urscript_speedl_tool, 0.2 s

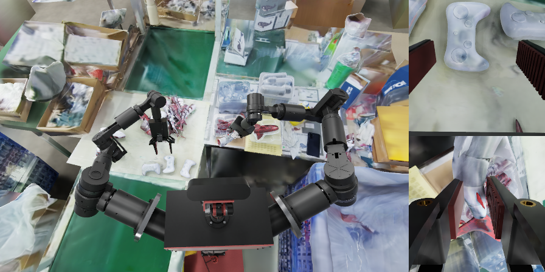R 138 1104 607, -13 94 33, -80 -30 53, 22. L -258 1224 544, 4 88 -47, -100 1 -7, 77. Camera 1318, -2 88 47, 100 2 0

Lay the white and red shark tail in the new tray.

speedl(in_tool([-0.001, -0.011, -0.004, 0.01, 0.02, 0.02]), a=5) # right
rq_move(206) # right
speedl(in_tool([0.000, 0.000, 0.000, 0.00, 0.00, 0.00]), a=5) # left
rq_move(23) # left
